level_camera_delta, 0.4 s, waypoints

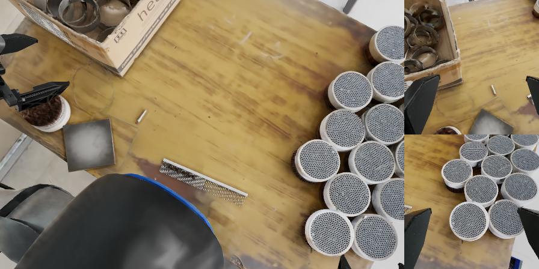R 247 510 -86, 9 59 81, 99 4 -14, 82. L -222 437 198, 65 57 50, 63 -3 -78, 82. Camera 700, 0 98 21, 100 0 0

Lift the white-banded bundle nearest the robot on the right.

R497517508504511495500 L517516511510507504500
